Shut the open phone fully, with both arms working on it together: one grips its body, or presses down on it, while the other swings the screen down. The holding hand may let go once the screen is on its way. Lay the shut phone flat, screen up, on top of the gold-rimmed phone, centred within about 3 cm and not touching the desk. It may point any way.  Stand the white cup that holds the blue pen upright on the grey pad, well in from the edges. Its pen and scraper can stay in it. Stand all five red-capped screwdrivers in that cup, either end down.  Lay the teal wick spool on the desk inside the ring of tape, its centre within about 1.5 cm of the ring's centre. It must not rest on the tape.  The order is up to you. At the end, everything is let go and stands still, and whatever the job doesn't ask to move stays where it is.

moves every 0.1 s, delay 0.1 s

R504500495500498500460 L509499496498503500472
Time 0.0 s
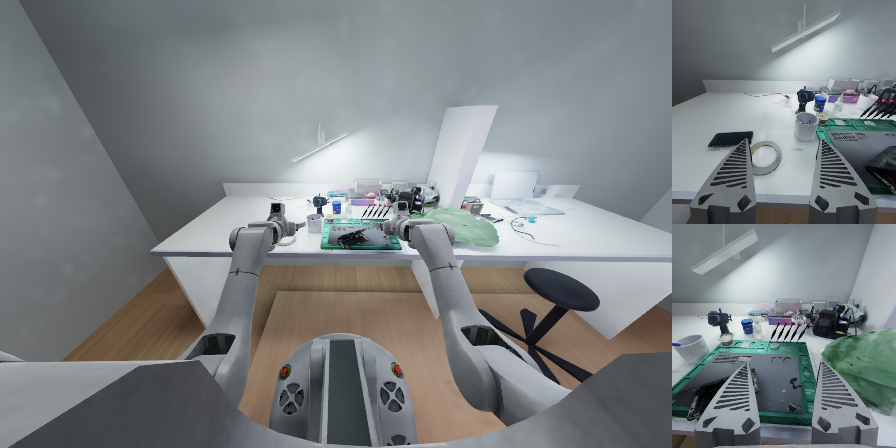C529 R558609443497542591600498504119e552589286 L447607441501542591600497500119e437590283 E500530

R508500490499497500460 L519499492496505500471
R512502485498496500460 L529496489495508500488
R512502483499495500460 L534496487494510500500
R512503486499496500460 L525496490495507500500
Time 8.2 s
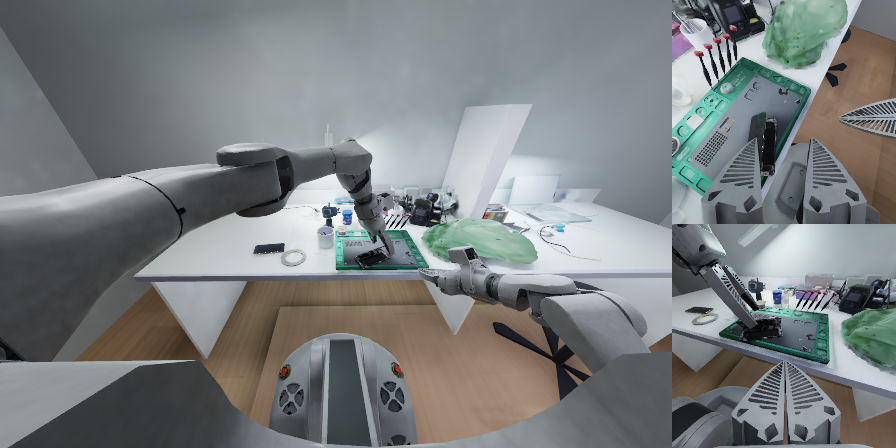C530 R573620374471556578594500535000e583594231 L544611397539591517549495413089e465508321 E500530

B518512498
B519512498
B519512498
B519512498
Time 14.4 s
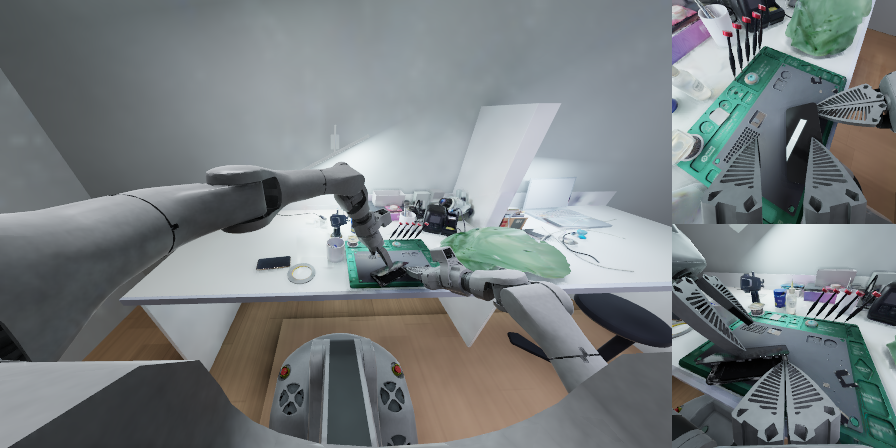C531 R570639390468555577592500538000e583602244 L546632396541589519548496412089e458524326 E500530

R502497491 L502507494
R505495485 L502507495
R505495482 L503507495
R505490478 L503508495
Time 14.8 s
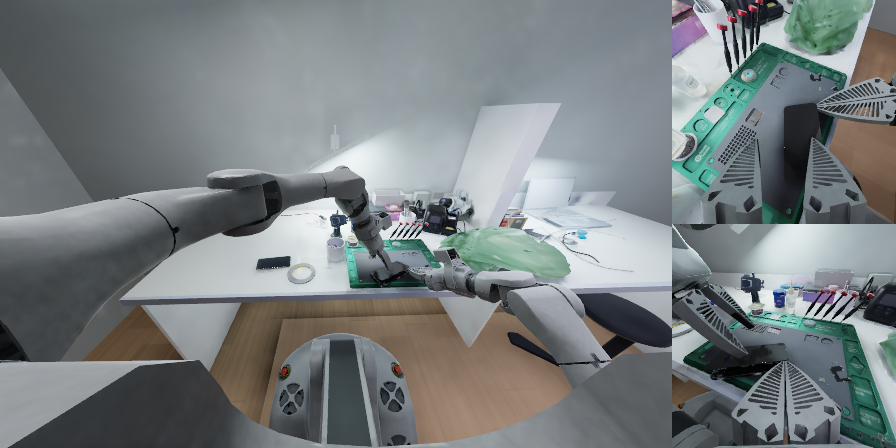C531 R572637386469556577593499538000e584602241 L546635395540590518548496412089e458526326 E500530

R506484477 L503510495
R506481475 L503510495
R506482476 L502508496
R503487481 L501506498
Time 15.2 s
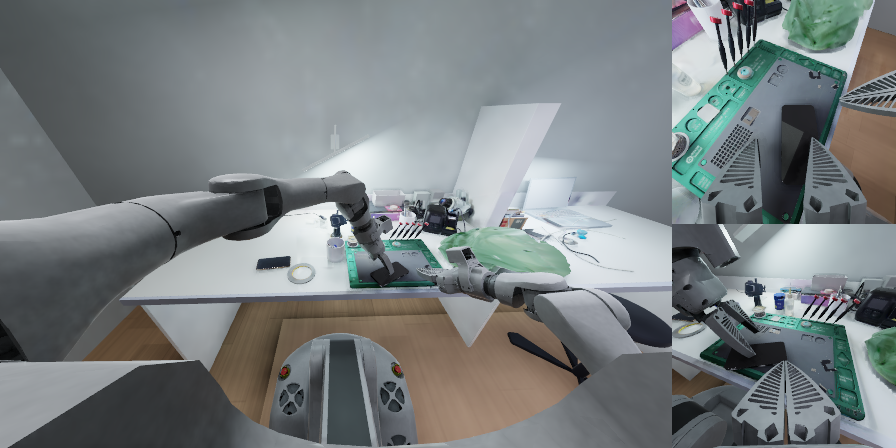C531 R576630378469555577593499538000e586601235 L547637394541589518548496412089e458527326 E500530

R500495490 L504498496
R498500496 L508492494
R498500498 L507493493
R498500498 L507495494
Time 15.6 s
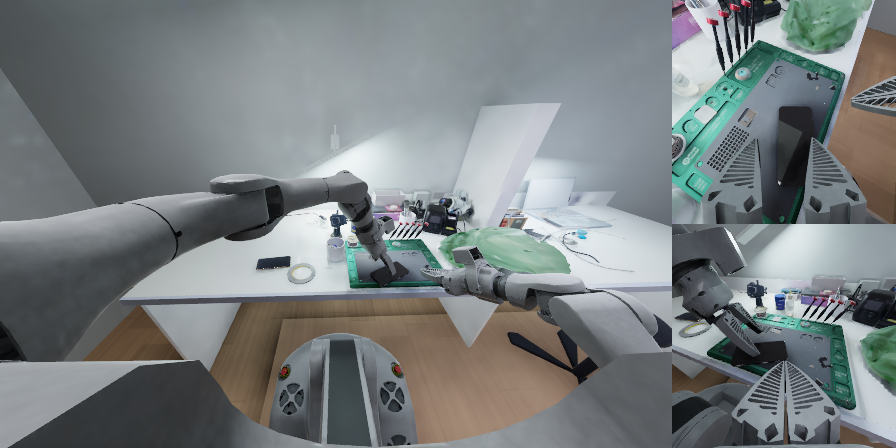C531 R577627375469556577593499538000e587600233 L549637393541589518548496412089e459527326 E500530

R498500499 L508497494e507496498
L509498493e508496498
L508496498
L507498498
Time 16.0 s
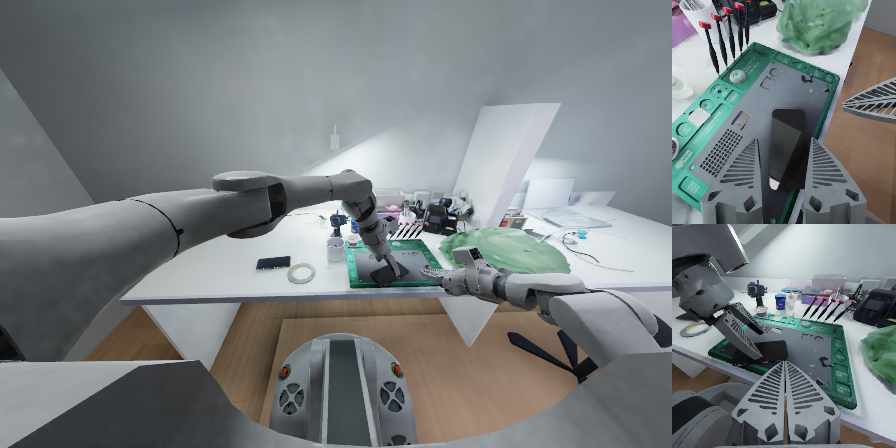C531 R576628374469556577593500538000e587600233 L552636390541590518548496412089e461526326 E500530

L506499496
L506498496
L505499495
L503500496
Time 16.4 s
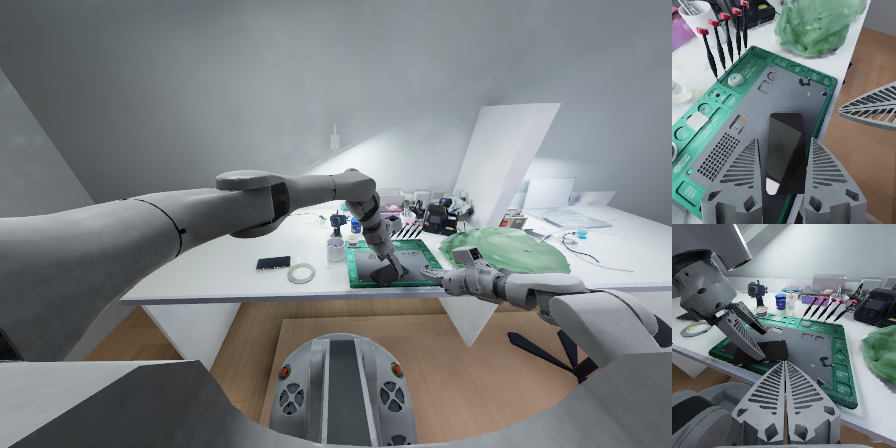C531 R576628374468556577592500538000e587600233 L554635390541589518548496412089e462526325 E500530

L500501498
L500501498
L500501498
L500501498
L500501498
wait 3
L500503499
L500505499
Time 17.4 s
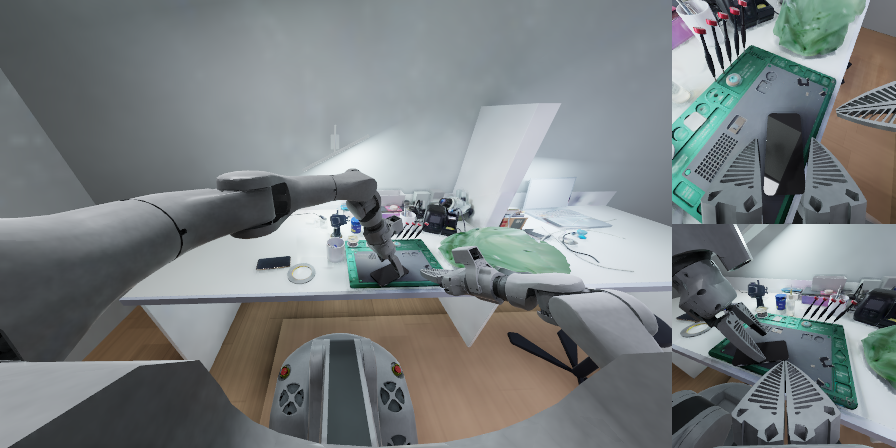C531 R576628374468556577592500538000e587600233 L555635389541590518548496412089e462526325 E500530

L500507500
L500506502
L500506502
L500507501
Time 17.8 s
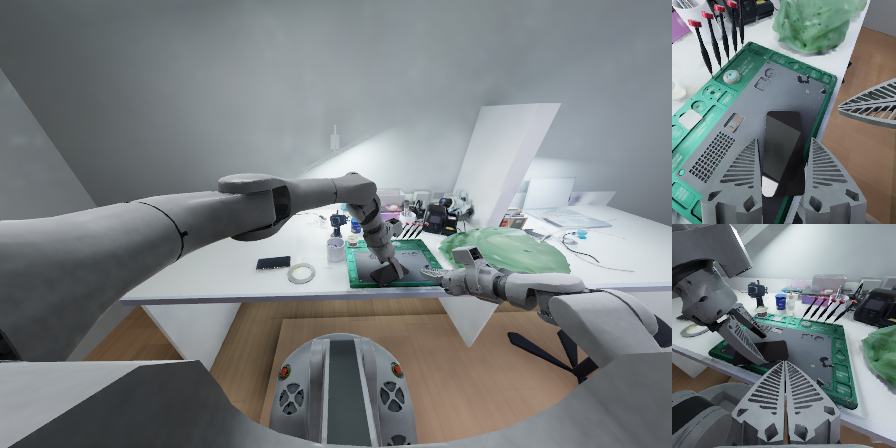C531 R576628374468556577592500538000e587600233 L555637389541590518548495412089e462527325 E500530

L500508501
L500507501
L500506501
L500503501
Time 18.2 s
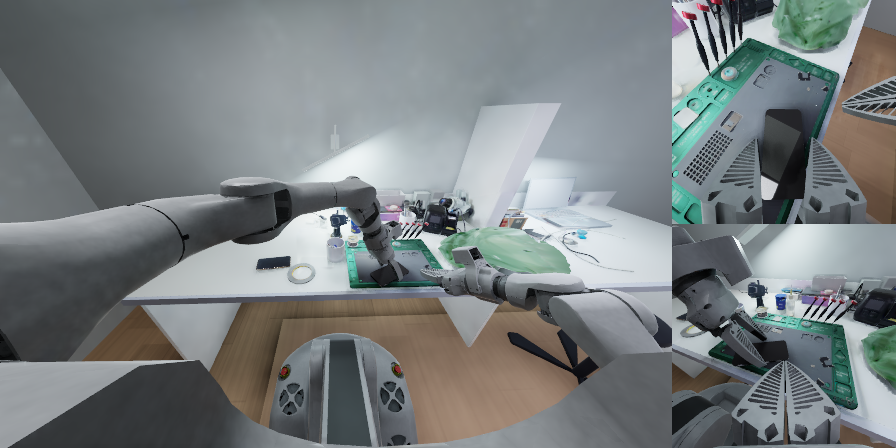C531 R576628374468556577592500538000e587600233 L555640388541590518548495412089e463529325 E500530

L500499501
L500500500
hold
hold
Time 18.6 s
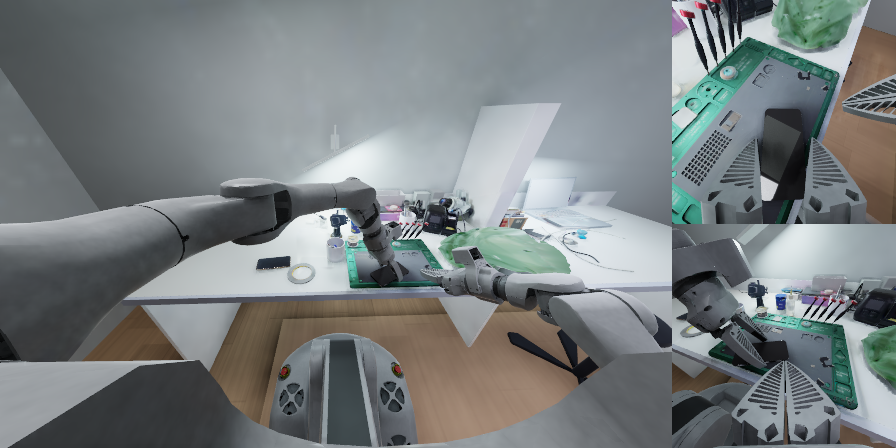C531 R576628374468556577592500538000e587600233 L555640388541590518548495412089e463529325 E500530

hold
L500500501500500500471
L500500501500500500471
L501499497499500500487
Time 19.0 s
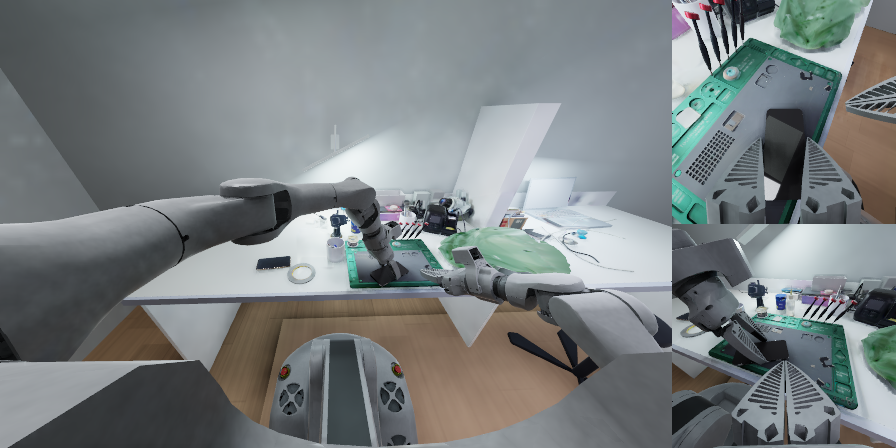C531 R576628374468556577592500538000e587600233 L554640389541590518548496412073e463529325 E500530

L501499497499500500490
L501499497499500500490
L501499497499500500490
L501490497
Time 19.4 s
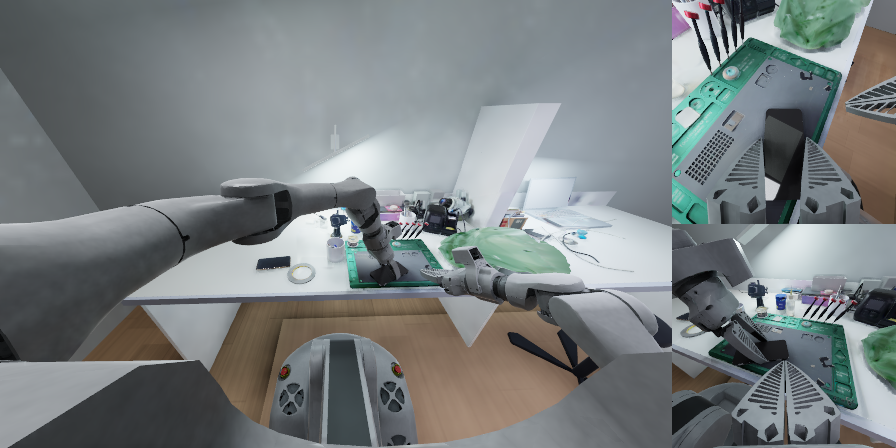C531 R576628374468556577592500538000e587600233 L554640389540590518548496413071e463529325 E500530

L501480497
L501470502
L499467503
L500478503
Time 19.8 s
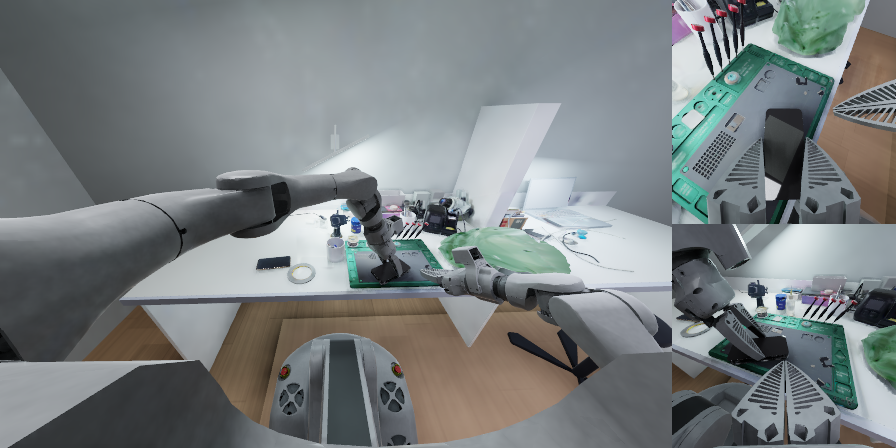C531 R576628374468556577592500538000e587600233 L555631388541590517548495413071e462525325 E500530

L499491503
L500497501
L500498501
L500498501
L501497501
L501498501
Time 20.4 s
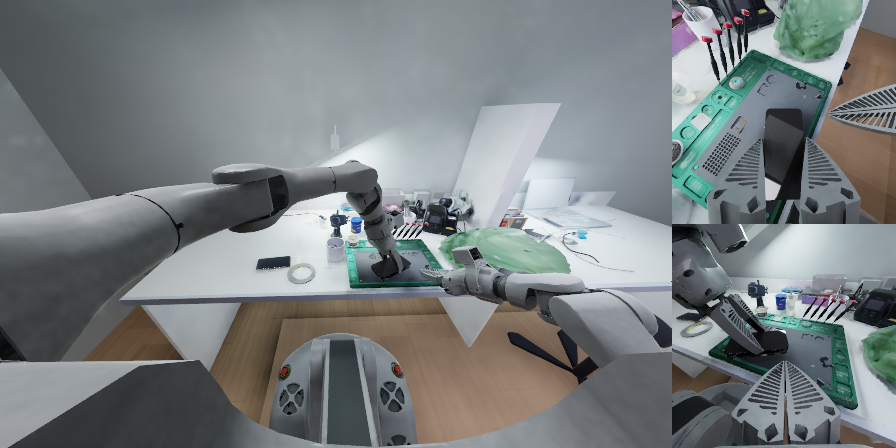C531 R576628374468556577592500538000e587600233 L554629388540590517548495413071e461523326 E500530

hold
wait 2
R500501505500500499540 L491496502
R501501510499500499540 L482492504
R502501513498500499540 L472489506
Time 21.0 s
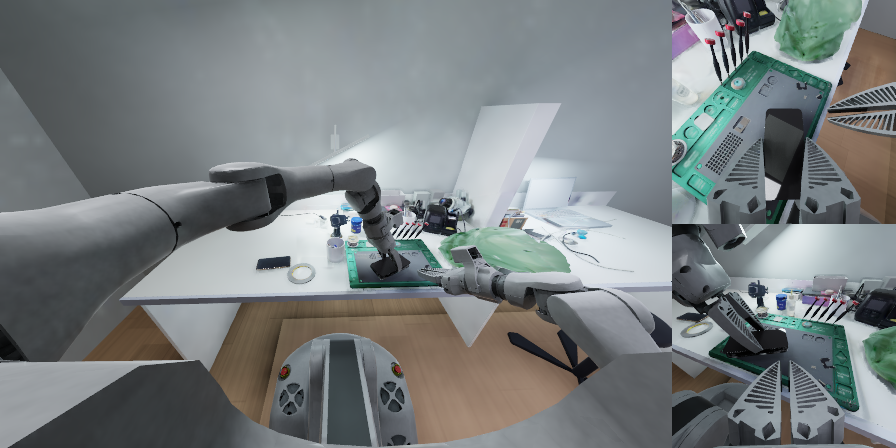C531 R576628375468556576592500539024e588600234 L552628389541590517548495412071e459523326 E500530

R503500513498500499521 L468487507500499500490
R502500510499500499511 L472490507
R501500509 L472489507
R500501510499500499500 L469487507500499500490
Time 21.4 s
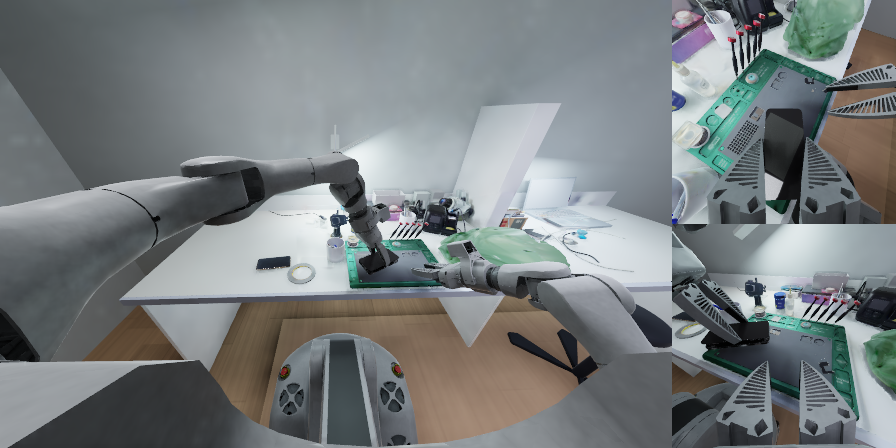C531 R576628380468558575592500539054e590600241 L540623391541590517549495413071e447520327 E500530

R501501511498500499500 L465486509
R503500514498500498500 L465486509500498500490
R502500516498500498500 L464487510e474483495
R503499517498501498500 L463487509e476482494
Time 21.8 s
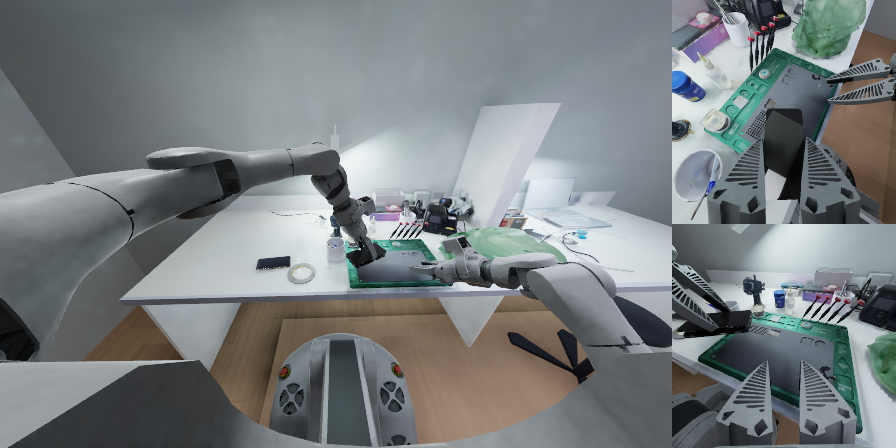C531 R575629385468561572592501540054e591599248 L526619394540590517550495414071e437516326 E500530

R504499518498501498500 L466482512502499499490
R504500519498500498500 L466484512
R505500519498500498500 L464488510501498500490
R504499512 L478492507
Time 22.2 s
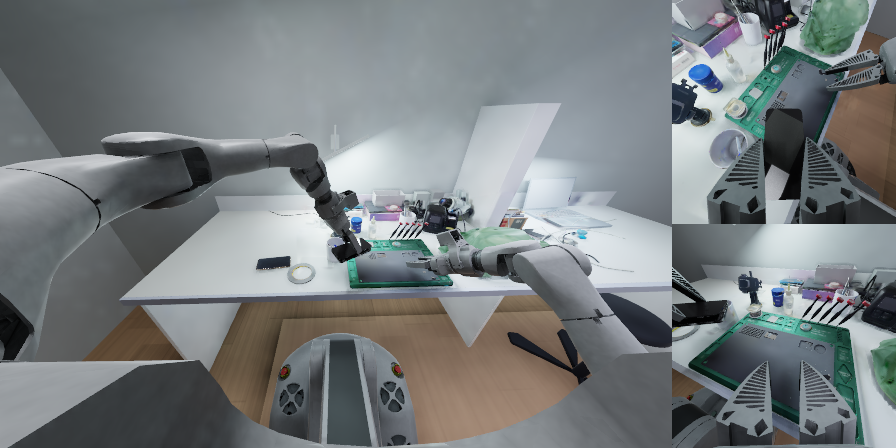C531 R575629391469564570592501540054e593598256 L514614397540590518551495414071e429512324 E500530

R503498512499501499500 L477494507e490490495
R502501515498500498500e508492519 L470494507e487489493
R503500519498500498500e509490523 L465488512501499500490
R505499520498501498500 L464492511
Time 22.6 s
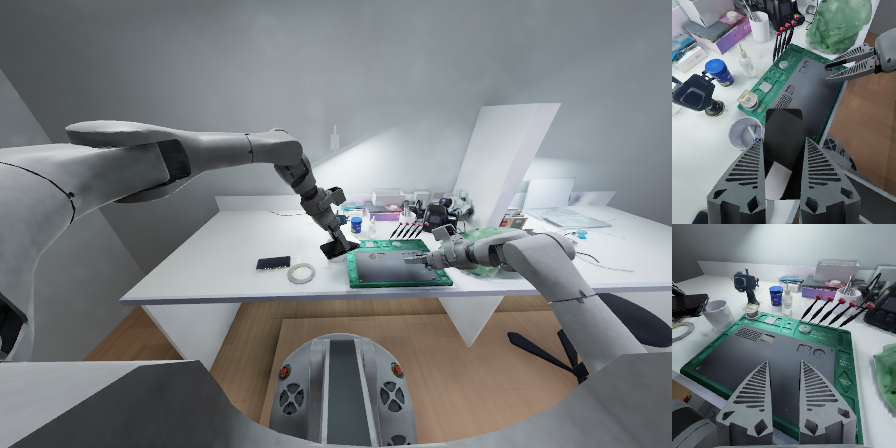C531 R575630396470566568592501540054e594596263 L503612399540590519552494415071e423508321 E500530

R503499520498501498500 L463496510501498500490
R503498520498500498500 L463497509
R505498520498500498500 L463499509
R504498520498500498500 L463499509
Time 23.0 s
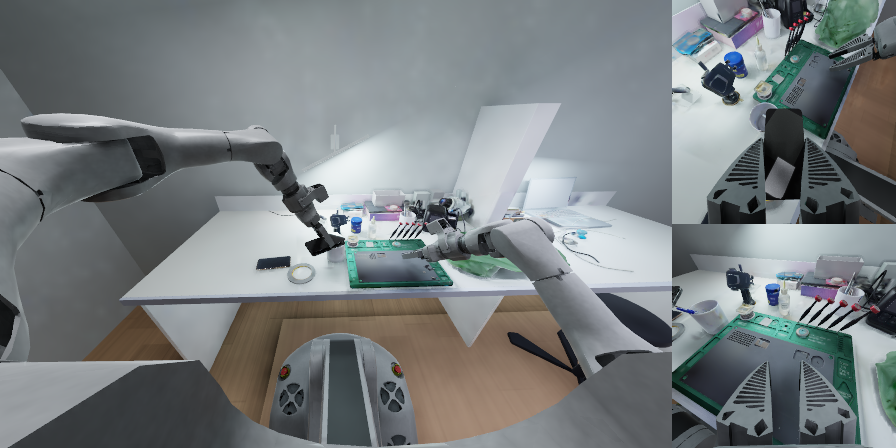C531 R575630403471569566592500540054e595592273 L489611402540590519554495416071e416507318 E500530

R503499520498500498500 L463499510501498500490
R504498520498501498500 L463502510
R504498520498501498500 L463507509
R503498520498500499500e504484523 L463508508501498500490
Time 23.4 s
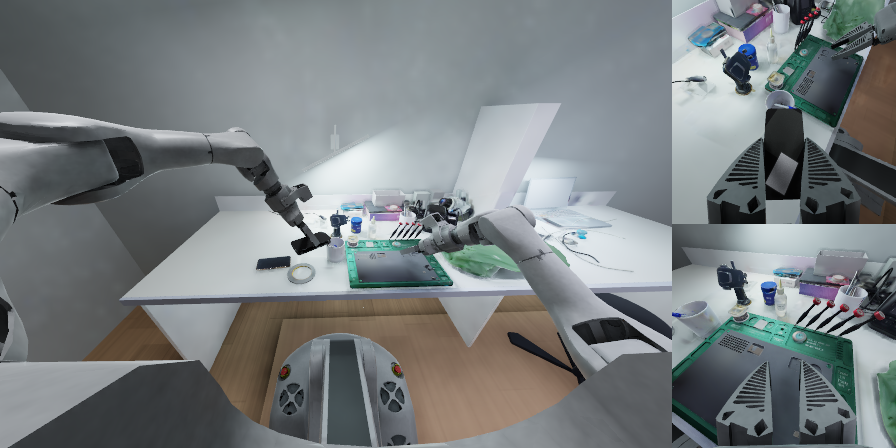C531 R576631411472573563592500540054e595588283 L473612405539590520555495416071e411507315 E500530

R503497513e506488514 L478504505
R507495515500501498500 L478509504
R502500517498500498500 L472516504
R502498520498500498500 L465520505e492516498
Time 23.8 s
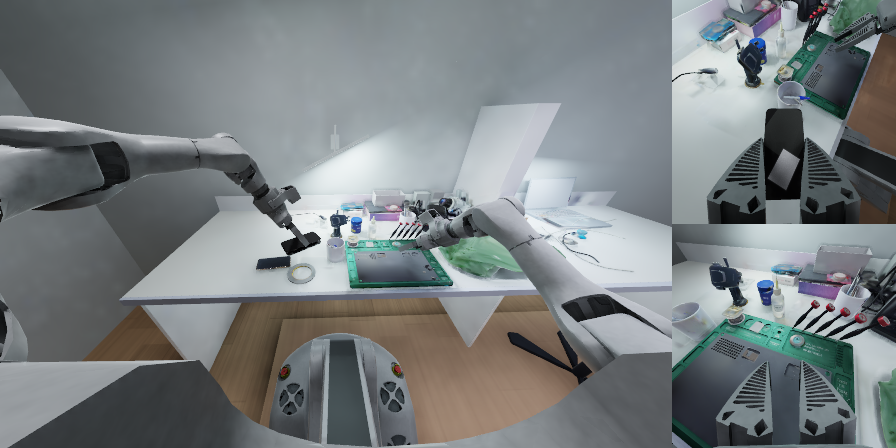C531 R576631415473575560591501541054e595584289 L464614407539589522556495417071e408508313 E500530

R502495521499500498500 L467521505500499500490e493517498
R501496521499500499500 L468526502499498500490
R500496520498500499500 L468525503
R501496513 L480515502
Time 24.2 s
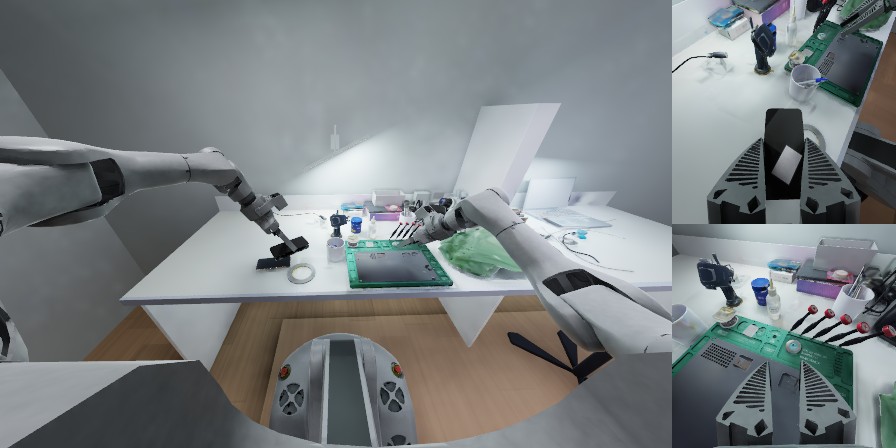C531 R576632423474578556591501541054e593578297 L450623409539589522557495418071e406514313 E500530

R501495513 L480515502500499501490
R500500514499499498500 L474519503
R499499516e496483517 L468523502499499500490
R500495517499500499500 L473524502
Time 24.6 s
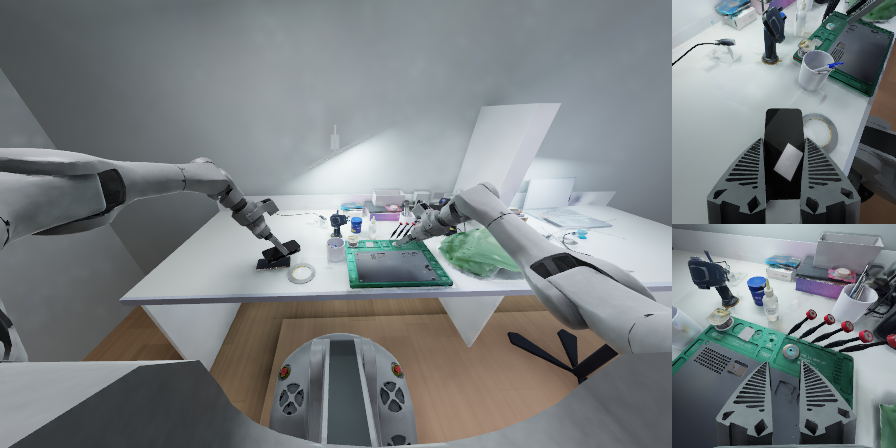C531 R576632427475580555591500541054e591574302 L442628411539589523558495419071e406517314 E500530

R504495515 L478523502500499501490
R501495513 L483520500
R500498509500500499500 L486516500
R500499508 L491516499
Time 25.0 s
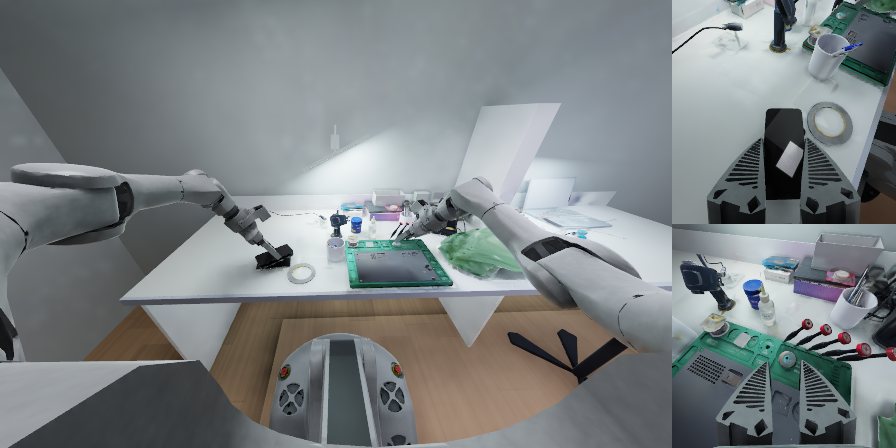C531 R577632432475581554591501541054e589569307 L433635412539589523559496419071e408522315 E500530

R499499508500499499500 L496515498
R499499507 L498514497
R500498506500500499500 L498511498
R500499505 L497510498
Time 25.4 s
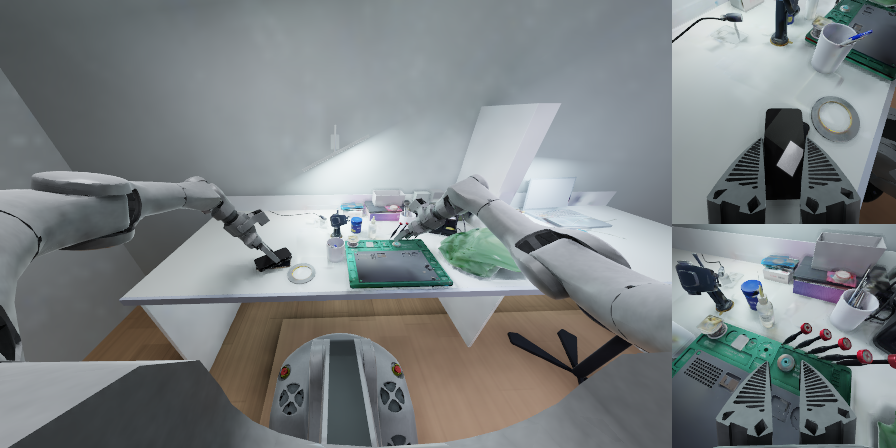C531 R576631434476581553591500541054e587567310 L432639412538589523559496420071e410524316 E500530

R499500505 L498509498
R499500505499499499500 L498509498
R500500504 L498509498
R500497505 L499507498
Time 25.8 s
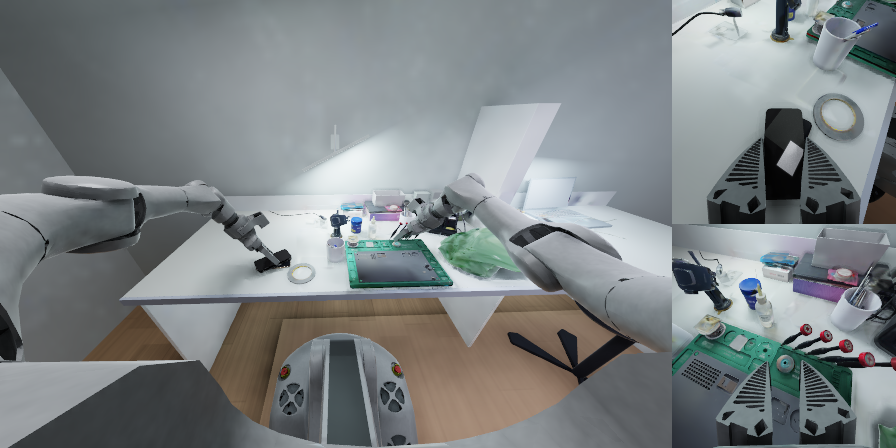C531 R576632435476582552591501541054e586565312 L431642412538589523559496420071e411526317 E500530

R500499502 L499504498
L499503499
L499503499
L499502498
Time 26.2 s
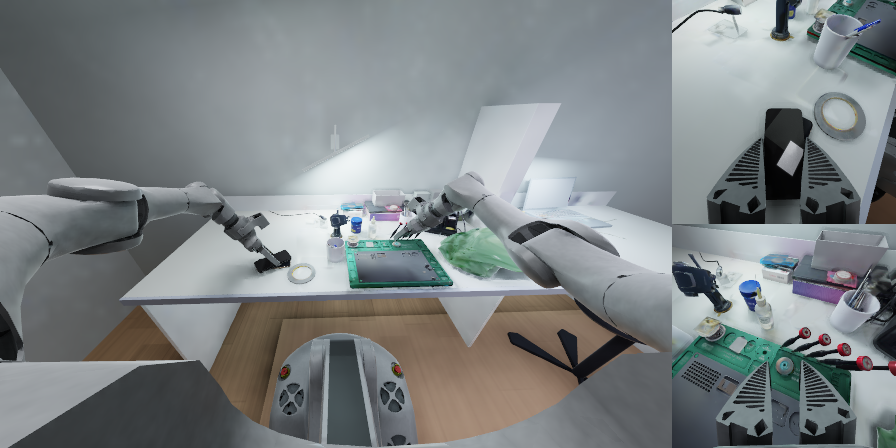C531 R576631436476582552591501541054e585564313 L431643412538589523559495420071e412527317 E500530

L499502498
L499502499
hold
hold
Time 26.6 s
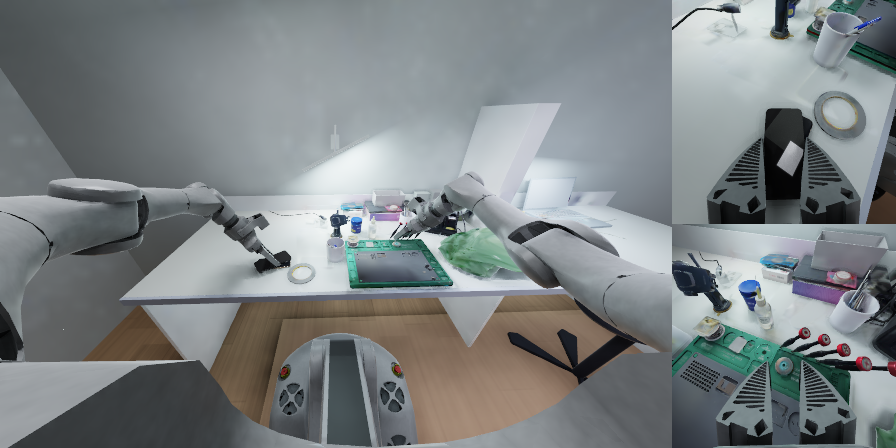C531 R576631436476582552591500541054e585564313 L431643412538590523559496419071e412527317 E500530

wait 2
R499503501
R499505502
R500506502
R500505502
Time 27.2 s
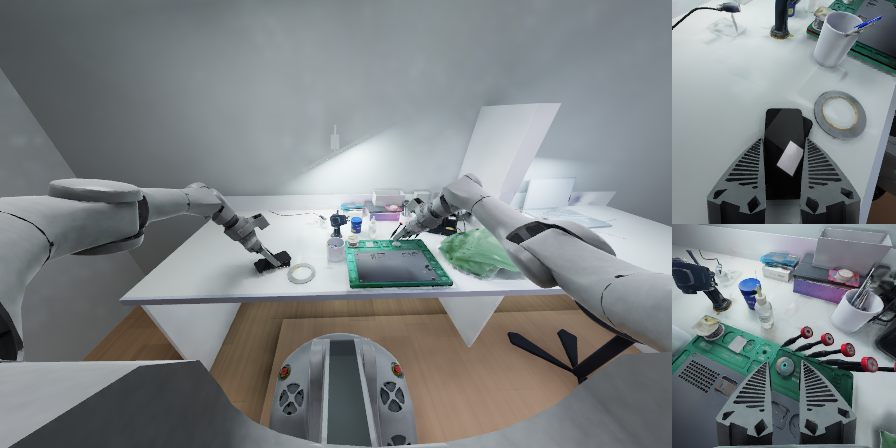C531 R576633436476582552591500542054e584564313 L431643412538590523559496419071e412527317 E500530

R500505503
R500506503
R500505503
R501505503
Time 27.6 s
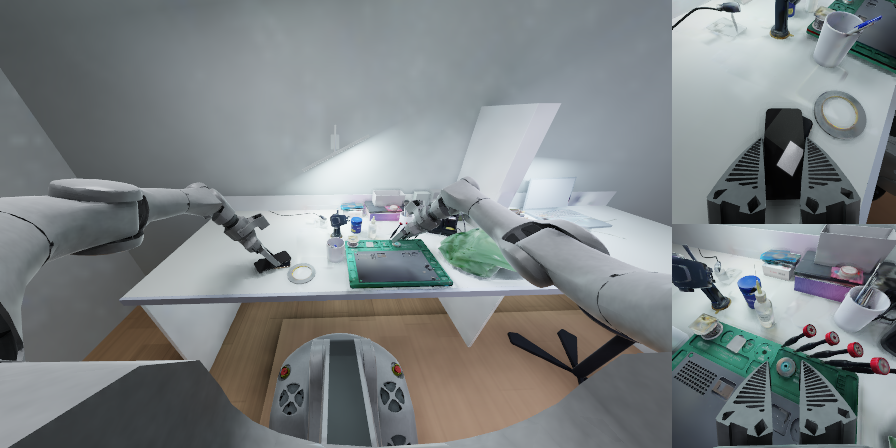C531 R575636437476582552591501542054e583564314 L431643412538590523559496419071e412527317 E500530

R502505503
R502505503
R501505503
R501505504
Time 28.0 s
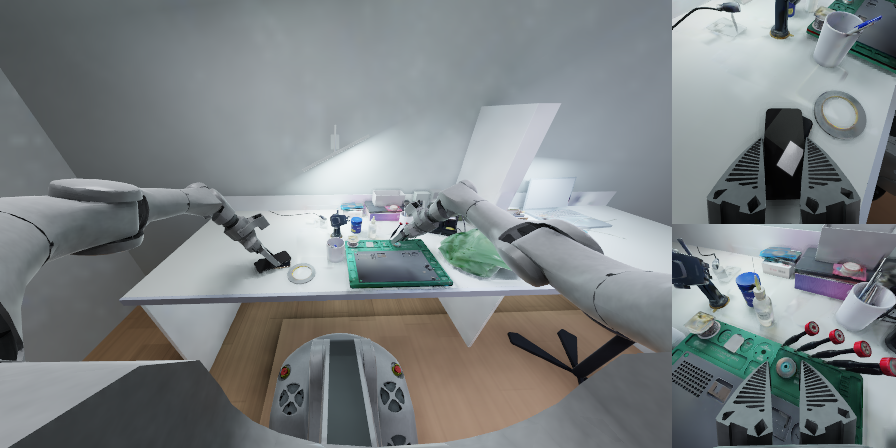C531 R575638437476582552591501542054e581564314 L431643412538590523559496419071e412527317 E500530

R501505504
R501504504
R501504503
R501504503
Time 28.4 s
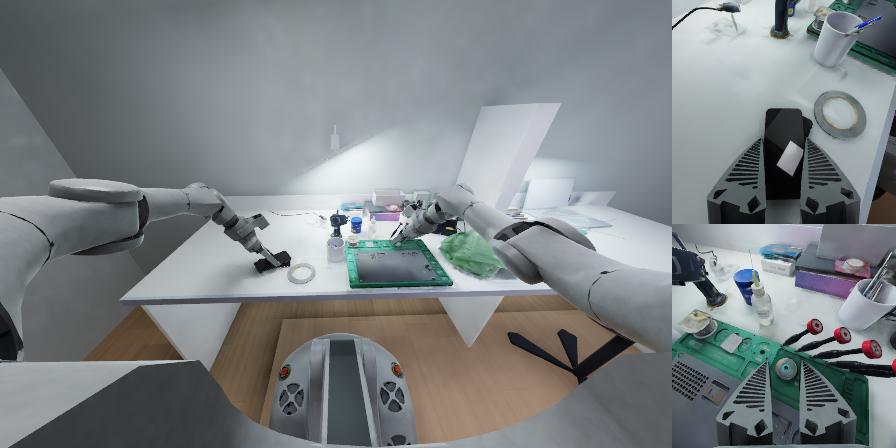C531 R574641438476582552591501542054e579564315 L431643412538590523559496419071e412527317 E500530

R501505503
R501505504
R500500500
R500500500500500500500
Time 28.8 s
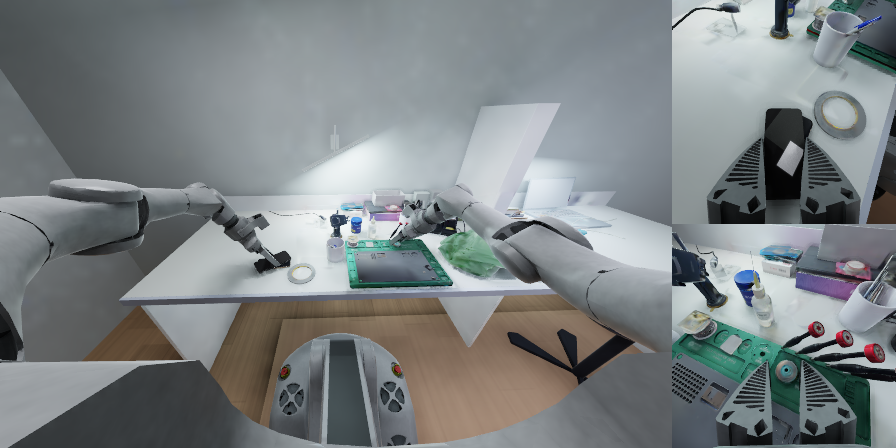C531 R574641439476582552591500542054e579563315 L431643412538590523559496419071e412527317 E500530

hold
R501498501
R502499500
R502499500
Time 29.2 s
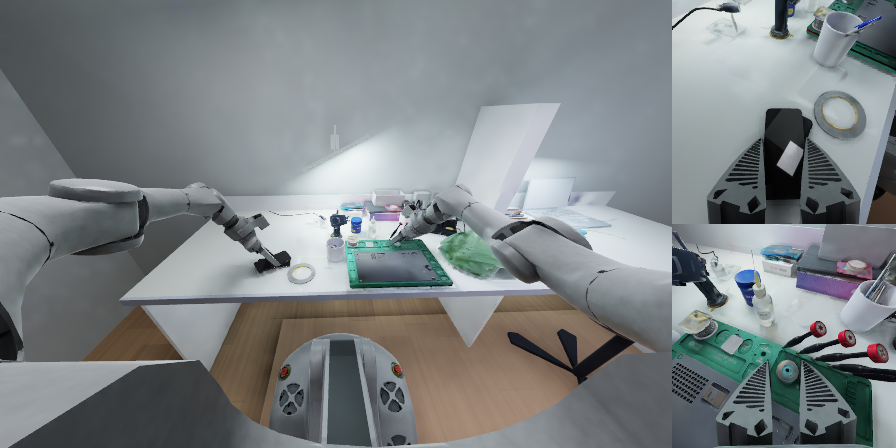C531 R573641439475582552590500543054e578563315 L431643412538590523559496419071e412527317 E500530

R504500502500501500490
R507500503500501499490
R503501503500501499495
R500502502
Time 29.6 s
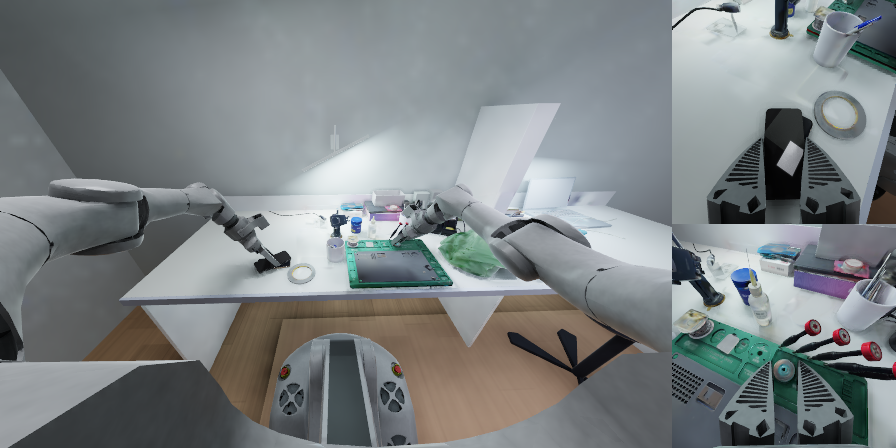C531 R575641440476582552591500542044e578563316 L431643412538590523559496419071e412527317 E500530

R501504501
R502504501
R502503501
R501502501
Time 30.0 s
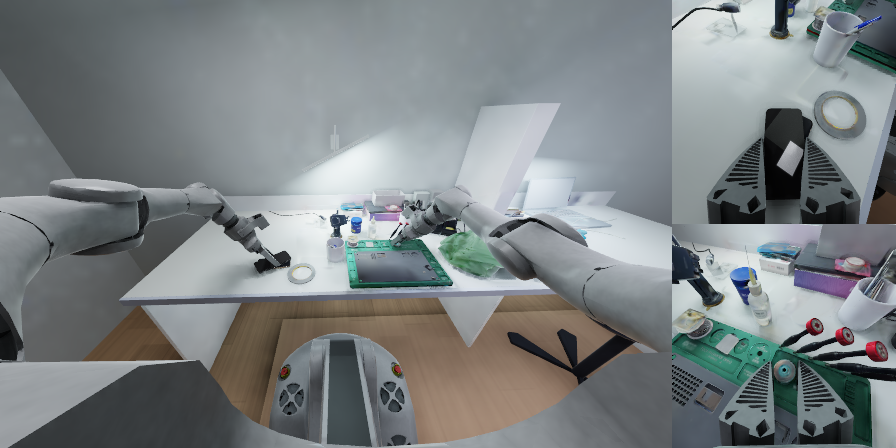C531 R574642440476582552591500542044e577562316 L431643412538590523559496419071e412527317 E500530

R500500500
hold
hold
R503502499
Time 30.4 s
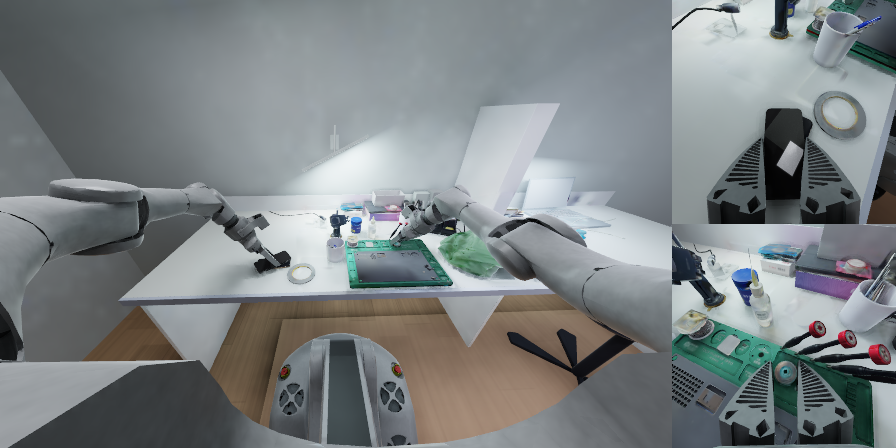C531 R573642440476582552591499542044e577563316 L431643412538590523559496419071e412527317 E500530

R503502499
hold
hold
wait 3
R500500500500500501495 L500500500500500500520
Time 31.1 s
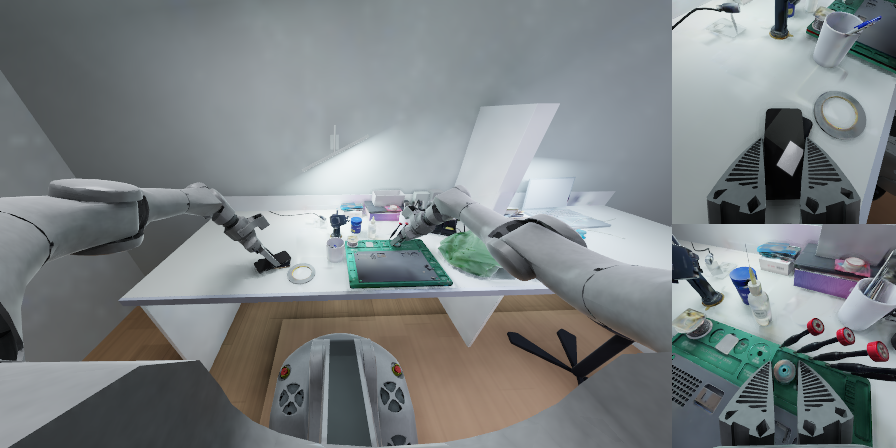C531 R574642440477582552591499542044e577563316 L431643412538590523559496419071e412527317 E500530

R500500500500500501495 L500500500500500500520
R500500500500500500495 L500500500500500500514
R499500500500499500495
R499500500500499500495
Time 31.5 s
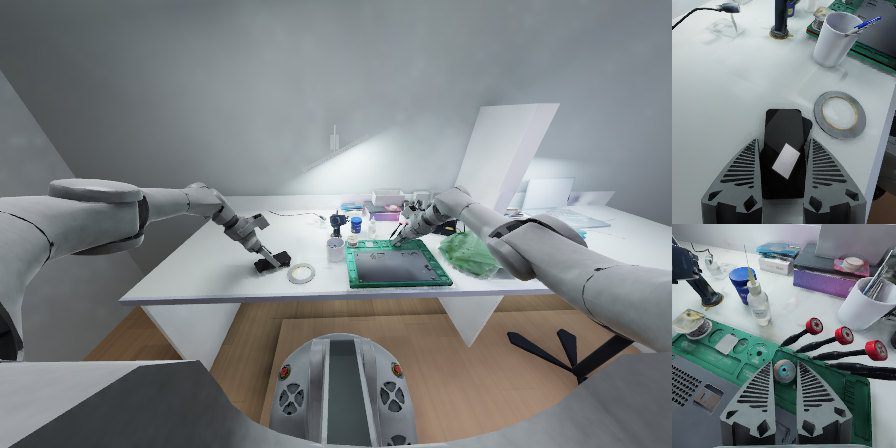C531 R574642440476582552591500541040e577563316 L431643412538590523559496419089e412527317 E500530

R499500500500500500495
R499500500500500500508
R500496499 L500494500
R500491498 L500487500
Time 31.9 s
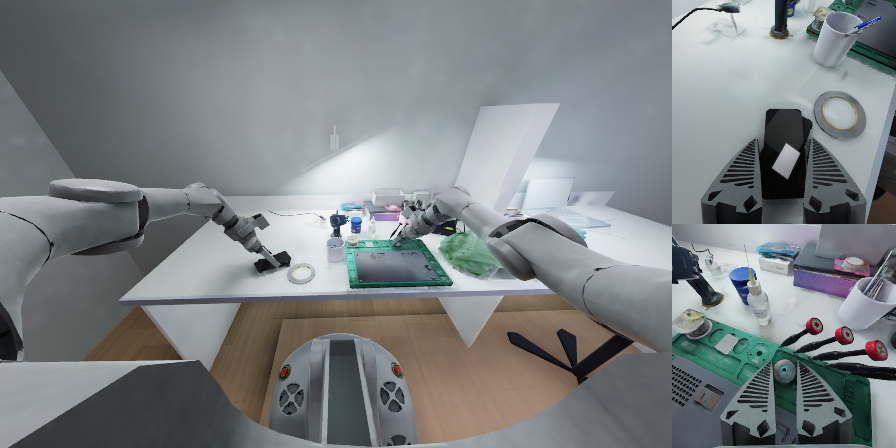C531 R574642440477582552591500541040e577563316 L431643412538590523559496419089e411527317 E500530

R501486497 L499479501
R500483496 L498476500
R500482496 L498476500
R500483496 L498477501
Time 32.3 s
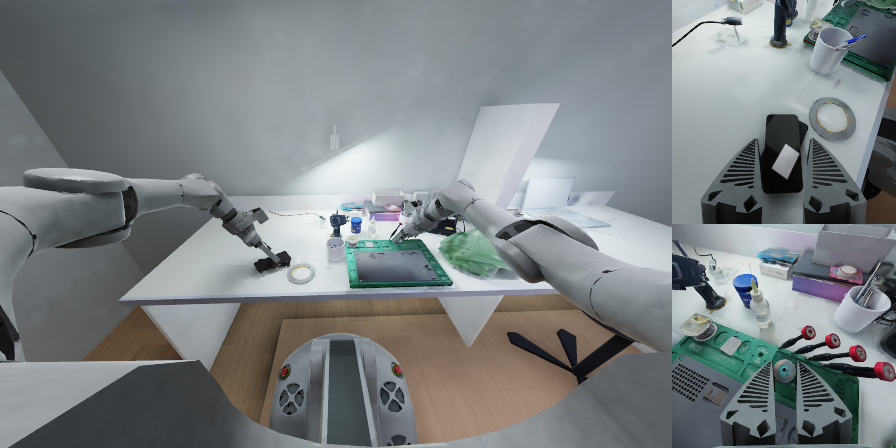C531 R575636439477582553591499541040e580563315 L432636412539589523559495419089e409523316 E500530

R499490497 L498486501
R498497498 L498495500
R497500499 L498499499
R497499500 L498500499
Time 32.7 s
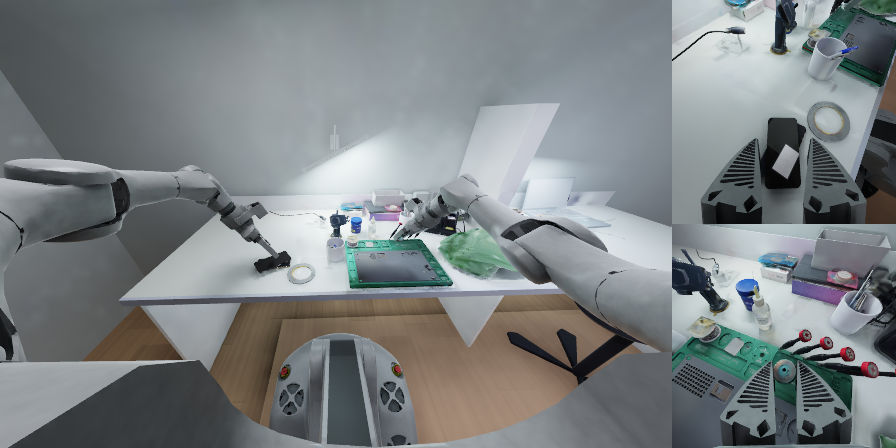C531 R576633438477582553591499541040e582563314 L432631412539589523559496419089e407520315 E500530

R497499500 L498500499
R497499500 L498500500
R497499500
R498499500
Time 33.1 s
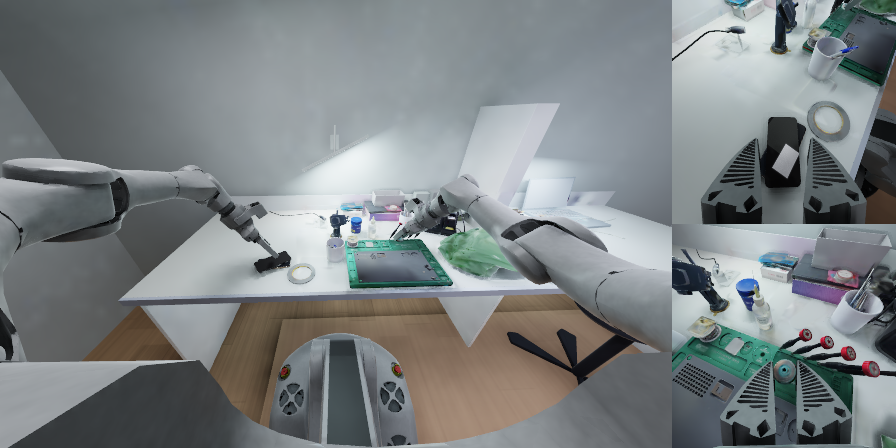C531 R576633438477582552591499541040e582563314 L431631412538589523559496419089e407520315 E500530

hold
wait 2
R489497495500498500500
R479494490500496500500
R475494486500496500500
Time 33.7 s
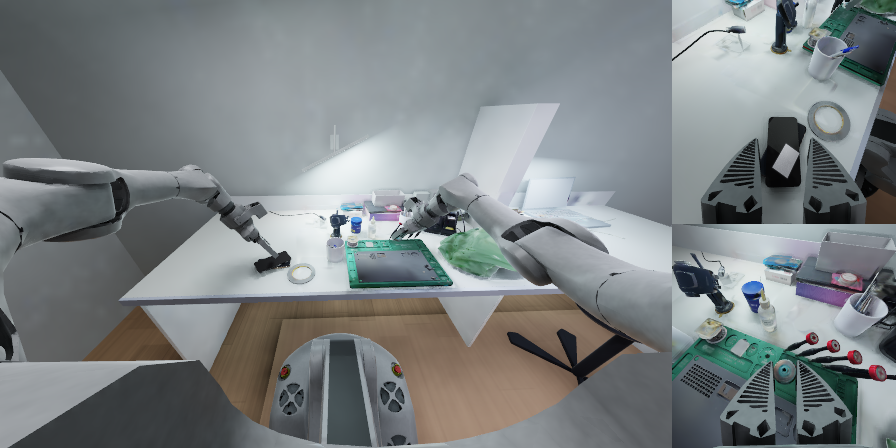C531 R570631437474582552590500544040e583564313 L431631412538590523559496419089e407519315 E500530

R473493485500496499500
R483497489499497499500
R482496490500497500500
R475493486500496499500
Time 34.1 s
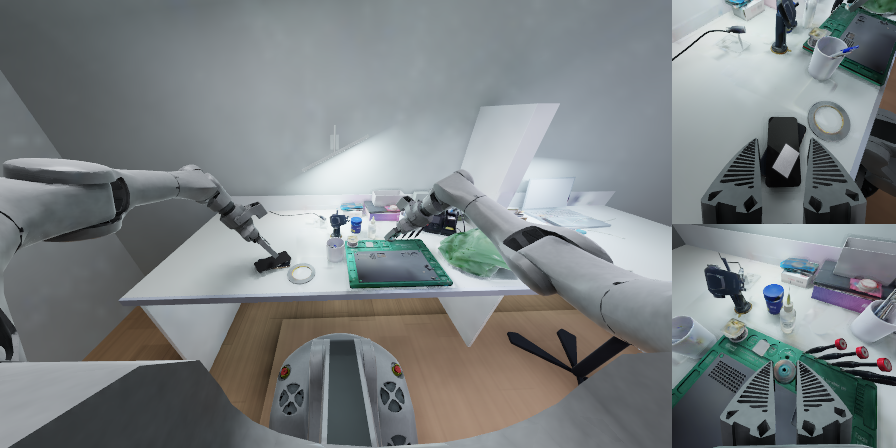C531 R560628432471582550587500549040e584567311 L431631412538590523559496419089e407519315 E500530

R472493485500495499500
R472493486500495499500
R471493485500495499500
R469493484500495500500
